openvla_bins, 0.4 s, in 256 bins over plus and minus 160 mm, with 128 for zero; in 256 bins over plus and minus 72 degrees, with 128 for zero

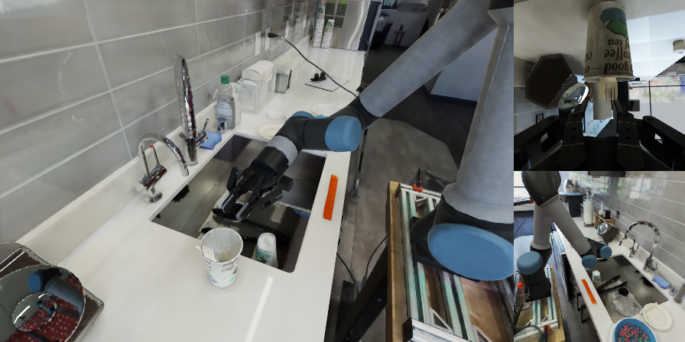R -43 77 515, -56 69 -46, 81 36 -45, 29. Camera 532, 5 -79 -61

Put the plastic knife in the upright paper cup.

143 81 201 134 161 122 87
